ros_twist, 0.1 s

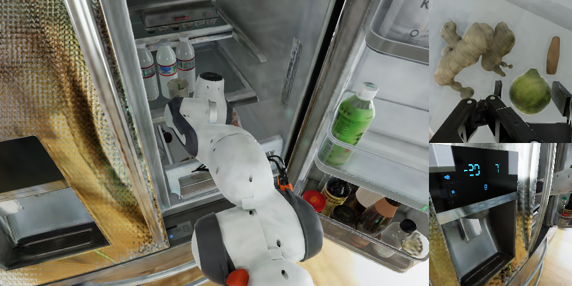R 761 -20 23, -3 16 -99, 90 44 4, 60. Camera 132 108 817, 64 -20 -74, -28 -96 1

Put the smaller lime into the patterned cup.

twist: {linear: {x: 0.001, y: 0.002, z: 0.004}, angular: {x: -0.02, y: 0.02, z: -0.03}}
gripper: {position: 0.020}
